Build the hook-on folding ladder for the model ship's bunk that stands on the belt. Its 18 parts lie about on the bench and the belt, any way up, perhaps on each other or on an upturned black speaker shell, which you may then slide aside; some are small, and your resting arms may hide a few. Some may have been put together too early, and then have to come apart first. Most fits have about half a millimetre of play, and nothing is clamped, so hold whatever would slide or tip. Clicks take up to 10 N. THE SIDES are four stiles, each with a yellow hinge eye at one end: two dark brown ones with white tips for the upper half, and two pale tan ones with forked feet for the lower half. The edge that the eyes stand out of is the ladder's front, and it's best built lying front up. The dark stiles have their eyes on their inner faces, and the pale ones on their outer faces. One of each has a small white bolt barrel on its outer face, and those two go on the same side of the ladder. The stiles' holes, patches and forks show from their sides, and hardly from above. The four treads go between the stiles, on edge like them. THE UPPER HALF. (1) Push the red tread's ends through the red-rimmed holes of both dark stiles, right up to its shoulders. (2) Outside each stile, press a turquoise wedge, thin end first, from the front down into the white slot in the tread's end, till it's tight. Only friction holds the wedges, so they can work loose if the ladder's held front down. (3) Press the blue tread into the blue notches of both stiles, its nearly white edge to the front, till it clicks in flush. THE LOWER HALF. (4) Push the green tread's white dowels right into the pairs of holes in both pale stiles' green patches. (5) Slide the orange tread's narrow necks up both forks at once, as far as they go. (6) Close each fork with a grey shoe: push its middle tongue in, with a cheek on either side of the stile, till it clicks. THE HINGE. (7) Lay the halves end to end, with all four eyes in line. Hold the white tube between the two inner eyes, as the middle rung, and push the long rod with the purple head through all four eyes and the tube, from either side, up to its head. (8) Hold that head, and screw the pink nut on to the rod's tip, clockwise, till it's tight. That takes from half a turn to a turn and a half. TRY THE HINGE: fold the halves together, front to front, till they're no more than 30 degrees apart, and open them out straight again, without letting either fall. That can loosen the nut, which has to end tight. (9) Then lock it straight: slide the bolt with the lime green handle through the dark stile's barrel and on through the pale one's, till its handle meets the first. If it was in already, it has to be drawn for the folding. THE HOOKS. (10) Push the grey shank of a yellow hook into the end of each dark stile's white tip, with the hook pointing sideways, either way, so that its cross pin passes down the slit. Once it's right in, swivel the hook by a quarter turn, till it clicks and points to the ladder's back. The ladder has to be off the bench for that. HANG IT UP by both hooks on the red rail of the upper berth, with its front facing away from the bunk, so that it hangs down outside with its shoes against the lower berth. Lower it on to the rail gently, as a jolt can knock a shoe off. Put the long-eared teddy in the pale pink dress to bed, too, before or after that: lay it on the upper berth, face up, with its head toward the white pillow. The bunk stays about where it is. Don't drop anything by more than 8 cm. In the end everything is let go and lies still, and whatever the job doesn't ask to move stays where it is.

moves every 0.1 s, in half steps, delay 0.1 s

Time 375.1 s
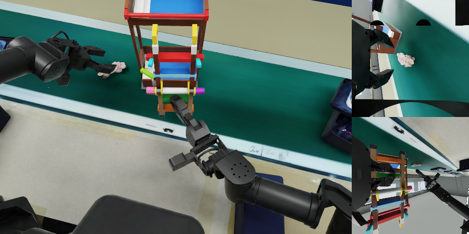C566 R494679350453508588499400508014e592644244 L433701399556570544438500579081e387604302

R476488573509502502490
R496490557
R503484543
R502488522
R501488510
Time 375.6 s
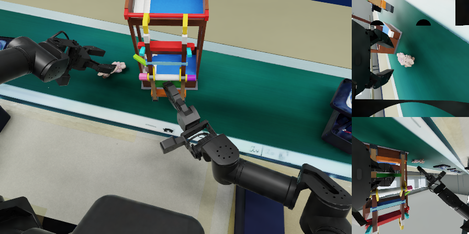C566 R491679361453505588500400506014e583647251 L433701399556570544438500579081e387604302

R499488504
R499490504
R501490504
R501490504
R501492504
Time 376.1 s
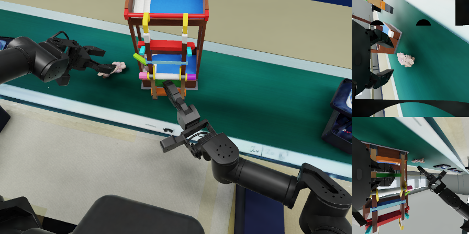C566 R491678361453504588500400505014e583647252 L433701399556570544438500579081e387604302

R501494504
R501496502
hold
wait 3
R500500506
R500500515
